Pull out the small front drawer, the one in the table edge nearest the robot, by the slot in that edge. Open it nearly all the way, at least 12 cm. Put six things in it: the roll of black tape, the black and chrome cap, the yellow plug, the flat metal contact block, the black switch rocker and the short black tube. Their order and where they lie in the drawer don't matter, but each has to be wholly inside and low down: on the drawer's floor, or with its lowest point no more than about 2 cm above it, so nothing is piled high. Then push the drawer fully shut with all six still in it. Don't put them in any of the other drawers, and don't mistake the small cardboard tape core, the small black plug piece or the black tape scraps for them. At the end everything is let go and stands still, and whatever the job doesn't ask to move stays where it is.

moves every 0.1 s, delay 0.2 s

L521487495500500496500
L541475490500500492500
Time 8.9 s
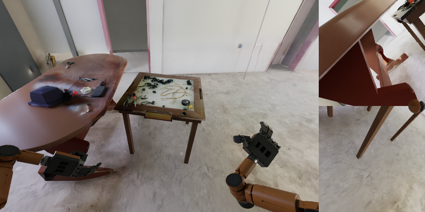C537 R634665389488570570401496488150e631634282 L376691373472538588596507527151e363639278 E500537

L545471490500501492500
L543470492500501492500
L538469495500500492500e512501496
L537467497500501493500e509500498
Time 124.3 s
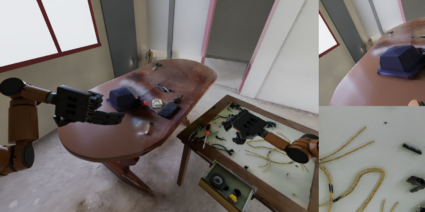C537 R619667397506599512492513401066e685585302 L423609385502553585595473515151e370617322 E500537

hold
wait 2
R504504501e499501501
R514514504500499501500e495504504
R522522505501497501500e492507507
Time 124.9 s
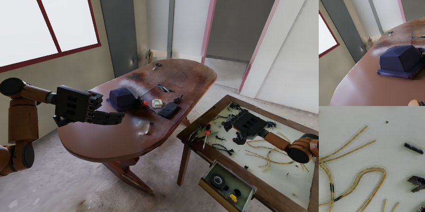C537 R620667397506599512492512401066e685585303 L423609385502553585595473515151e370617322 E500537

R525524503501496499500e490509507
R522521500499495498500e491508506
R514513499499496499500e494505505
R505504500e497502502
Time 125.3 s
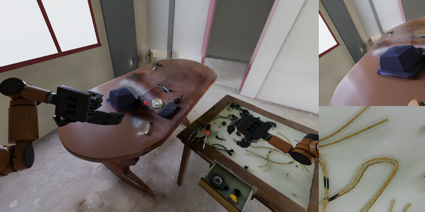C537 R630677398505599512498512401067e682588305 L423609385502553585595473515151e370617322 E500537

hold
hold
hold
hold
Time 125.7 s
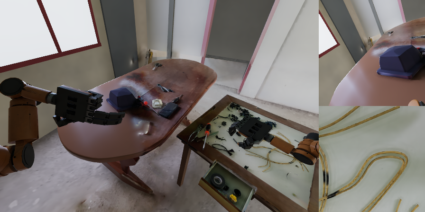C537 R632678398505599512500512401067e680589306 L423609385502553585595473515151e370617322 E500537

R500501500
R500502500
hold
R500502500
R500502500
R500502500
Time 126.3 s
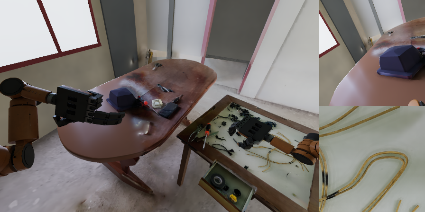C537 R632679398505599512500512401067e680589306 L423609385502553585595473515151e370617322 E500537

R500502500
R500502500
hold
R500501500
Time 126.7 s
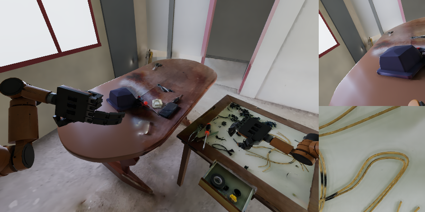C537 R632680398505599512500512401067e680590306 L423609385502553585595473515151e370617322 E500537

R500502500
hold
hold
R500501500
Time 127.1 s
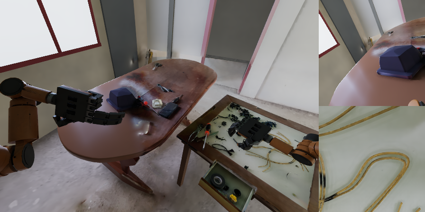C537 R632680398505599512500512401067e679590306 L423609385502553585595473515151e370617323 E500537

R500502500
hold
hold
hold
R500499500
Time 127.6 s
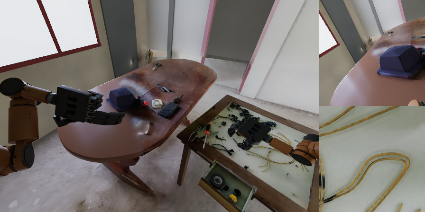C537 R631681398505599512500512401066e679590306 L423609385502553585595473515151e370617322 E500537

R500498499
hold
hold
R500501502500500500492
R501502503500500500492
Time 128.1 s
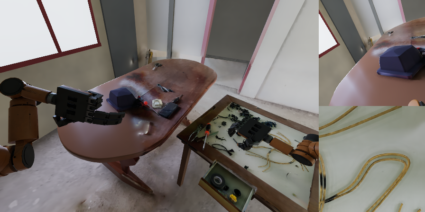C537 R631680398505599512500512401066e679590306 L423609385502553585595473515151e370617322 E500537

R500502501500500500492
R500503499500500500493
R500503499500500500493
R500502499500500500494
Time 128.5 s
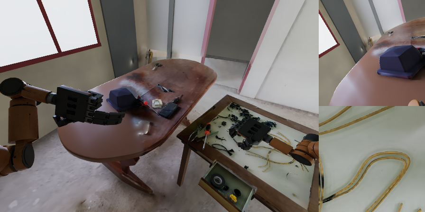C537 R632681399505599512500512401052e679591307 L423609385502553585595473515151e370617323 E500537

R500501498500500500493
R500501498500500500495
hold
hold
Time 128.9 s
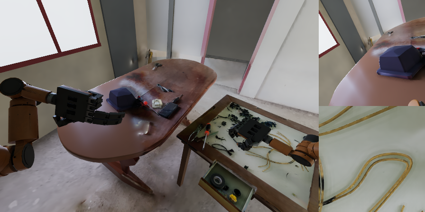C537 R632682398505599512500512401040e679591306 L423609385502553585595473515151e370617322 E500537

R500497500
R500495500
R500487500
R500480500
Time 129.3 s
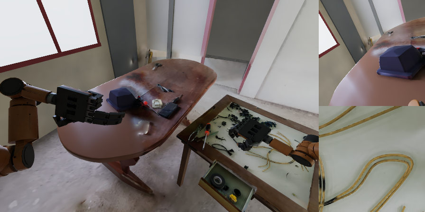C537 R632681398505599512500512401041e680589306 L423609385502553585595473515151e370617323 E500537

R492465501
R483452501
R489470501
R497492500
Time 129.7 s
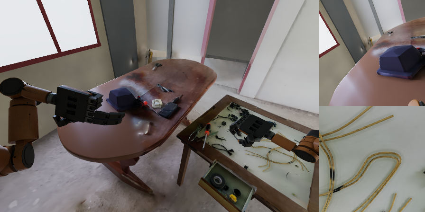C537 R629670398505599512500512401041e684584305 L423609385502553585595473515151e370617322 E500537

hold
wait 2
R491502493500497499500e499500501
R469508473501487498500e497500504
R447514446501476498500e494501508
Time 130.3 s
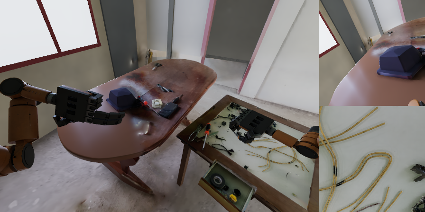C537 R626665397505599512501512401041e686580304 L423609385502553585595473515151e370617322 E500537

R435517420500468499500e492500510
R436516400499464501500e491500512
R448511391498463502500e491500512
R464504397496467504500e493499510
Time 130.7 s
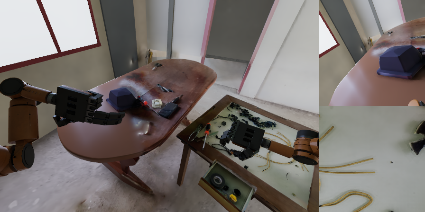C537 R599672363500599514546513412041e683580308 L423609385502553585595473515151e370617322 E500537

R478499415496474504500e494500508
R490498450498486502500e496499505
R497499483499495501500e499499502
hold
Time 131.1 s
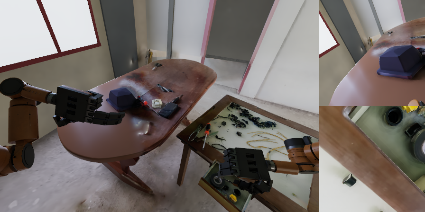C537 R588673330491599508574512434041e681580311 L423609385502553585595473515151e370617322 E500537

hold
hold
hold
R501510501e495507503
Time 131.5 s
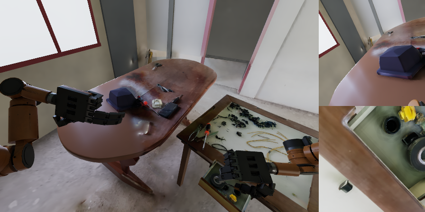C537 R588673327490599508576512436041e679582312 L423609385502553585595473515151e370617322 E500537

R501532502e482523508
R500545499e473534510
R499537497e477528506
R499516497e490512502
R500502499
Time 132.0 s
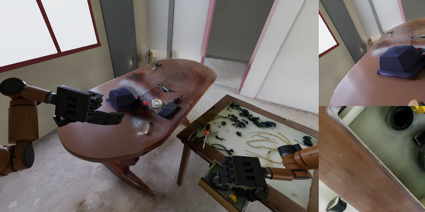C537 R588687328490599508576512436041e673589315 L423609385502553585595473515151e370617322 E500537

R500500500
hold
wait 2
R500500500500500500521
R500500500500500500521
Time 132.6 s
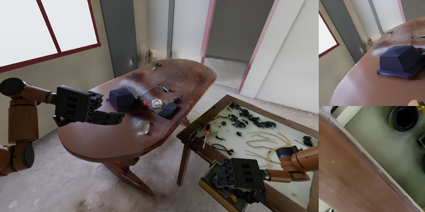C537 R588688327490599508576512436041e671592315 L423609385502553585595473515151e370617322 E500537

R500500500500500500505
hold
hold
hold
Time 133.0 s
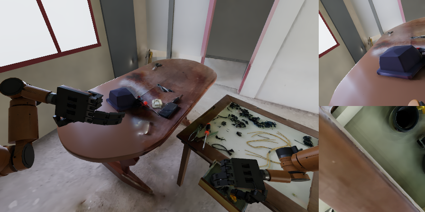C537 R588688327490599508576512436062e671591315 L423609385502553585595473515151e370617322 E500537

R500499500
hold
R500490500
R500480500
R500469501
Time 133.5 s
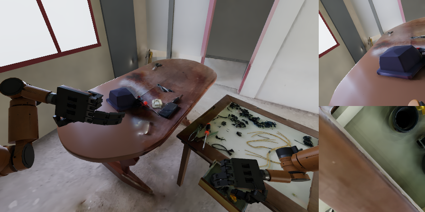C537 R588687327490599507576512436062e673589315 L423609385502553585595473515151e370617322 E500537

R500462501
R500463501501500500540
R500466502501501500540
R500481502500501500540
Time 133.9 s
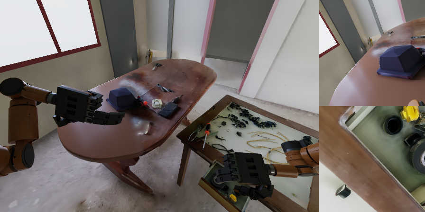C537 R588672327491599507576512436089e679580313 L423609385502553585595473515151e370617322 E500537

R500495501500500500540
R500499500500500500529
R500499500500500500513
hold
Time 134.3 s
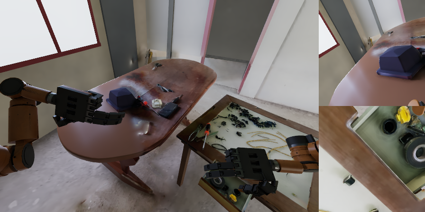C537 R588668327491599508576512436142e683575311 L423609385502553585595473515151e370617322 E500537

hold
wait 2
R492501497501499500500e497503502
R472503487503496499500e492508506
R452503475504493498500e486513511
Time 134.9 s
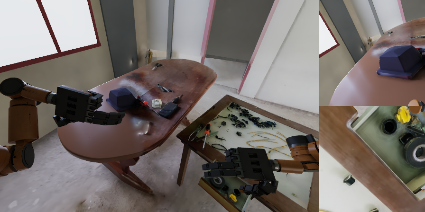C537 R586668327491599508576512436150e681576312 L423609385502553585595473515151e370617322 E500537

R445499467505491498500e482515512
R451496466505491498500e484514510
R470496476503494499500e489510506
R488497491e496504502
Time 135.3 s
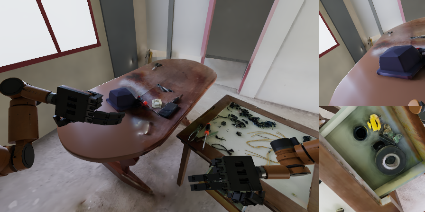C537 R568668317494599515583513445150e677580315 L423609385502553585595473515151e370617322 E500537

R498499498
hold
hold
hold
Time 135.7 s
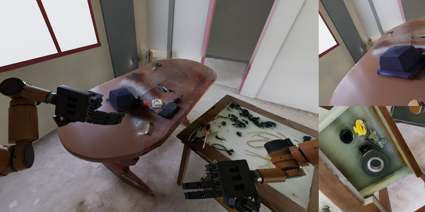C537 R562667313493599516585514449150e674584316 L423609385502553585595473515151e370617322 E500537

R500512501e495507501
R501533502e486521502
R501537500e485524501
R501519499e493512500
R500503499
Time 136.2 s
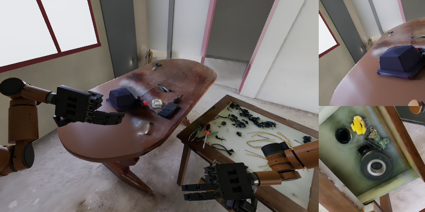C537 R563678314493598516585514449150e671587317 L423609385502553585595473515151e370617322 E500537

hold
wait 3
R505501509e501499500
R521503531501501501500e504495499
R539503551e507491499
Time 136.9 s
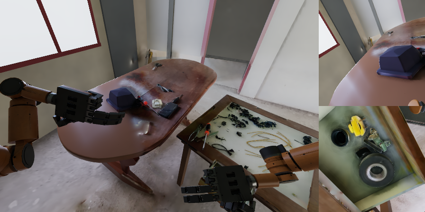C537 R564679315493599515585514449150e671589316 L423609385502553585595473515151e370617322 E500537

R552500554e508489498
R554498546501500499500e508490498
R538498527500499498500e505494499
R515500510e502498499
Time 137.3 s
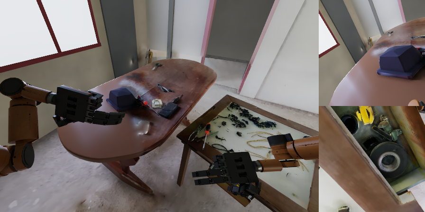C537 R584679335493598516584515449150e673586316 L423609385502553585595473515151e370617322 E500537

R502500503
hold
hold
hold
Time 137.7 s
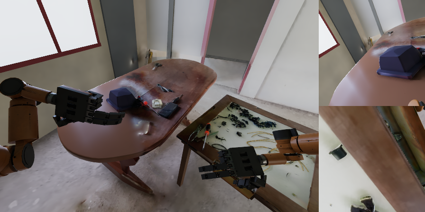C537 R588679337494599516585514449150e674585315 L423609385502553585595473515151e370617322 E500537

hold
R501500501
R502500502
R502500502
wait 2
R501500501
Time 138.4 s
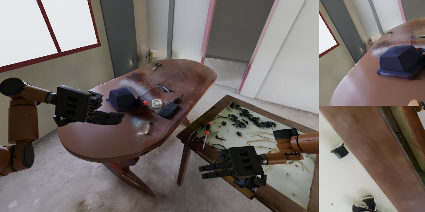C537 R589679338494599516585514449150e674585316 L423609385502553585595473515151e370617322 E500537

R502500502e497497505
R502500502e496497505
R502500502
R502500501
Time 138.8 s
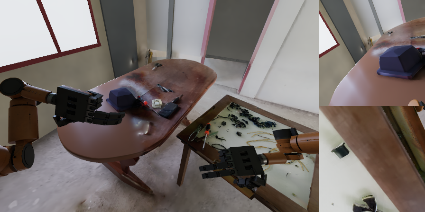C537 R589679338494599516585514449150e673584316 L423609385502553585595473515151e370617322 E500537

R502500502
hold
hold
R501500501
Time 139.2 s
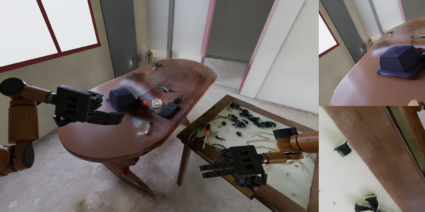C537 R590679339494599516585514449150e673584317 L423609385502553585595473515151e370617322 E500537

R502500502
R502500501
R501500501
R502500502
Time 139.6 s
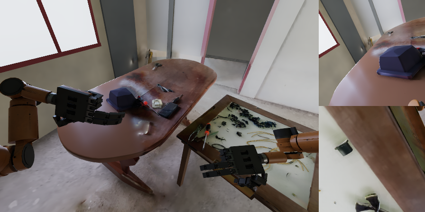C537 R590679340494599516585514449150e673584317 L423609385502553585595473515151e370617322 E500537

R502500502
R500500500
hold
hold
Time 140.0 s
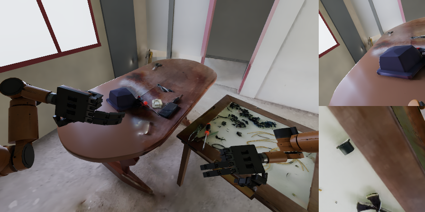C537 R591679340494599516585514449150e673584317 L423609385502553585595473515151e370617322 E500537

hold
R498497498
R495495495
R492485492
R491476491
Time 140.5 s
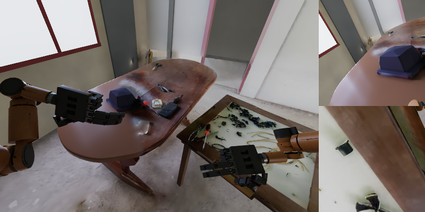C537 R590678339494599516585513449150e675582316 L423609385502553585595473515151e370617322 E500537

R491461492
R492451493
R496471497
R499493500
